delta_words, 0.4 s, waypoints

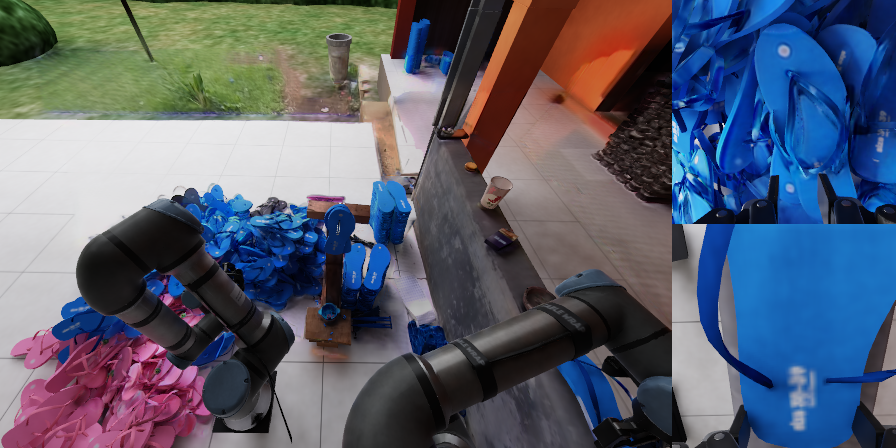R 561 653 0, 0 96 -29, 100 0 -1, 72. L -403 1005 569, 9 73 67, 16 66 -74, 30. Camera 1205, 2 76 65, 100 -2 0

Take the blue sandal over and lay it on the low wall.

R left 2 down 23 near 1 tipaway 2 ccw 1 tipright 1 open 16 L right 0 open 1
